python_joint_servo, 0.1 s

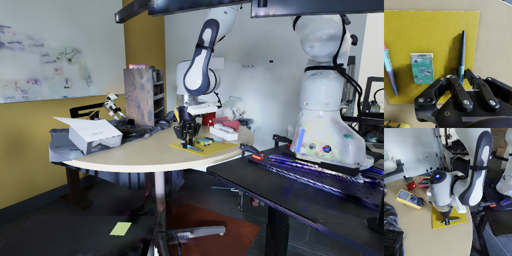R joints 15 29 3 -137 -7 166 19, 456 166 16, 0 0 -100, -8 100 0, 30. Camera -335 761 304, 77 -60 -21, -62 -79 -1
arm.servo_j([0.269, 0.506, 0.060, -2.397, -0.122, 2.890, 0.333])
arm.gripper.move(0.030)

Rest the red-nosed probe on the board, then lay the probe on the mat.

arm.servo_j([0.263, 0.462, 0.070, -2.409, -0.114, 2.857, 0.330])
arm.gripper.move(0.036)
